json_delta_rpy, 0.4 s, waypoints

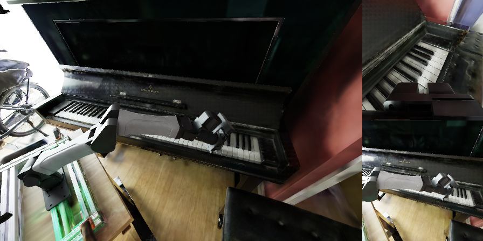R 584 -347 5, 66 -40 -64, -50 -86 1, 0. Camera 229 -495 537, 48 54 -69, 72 -69 -4

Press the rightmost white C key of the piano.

{"arm": {"position": {"x": -8.3, "y": 1.5, "z": -32.0}, "rotation": {"roll": 1.7, "pitch": 2.4, "yaw": -0.5}}}
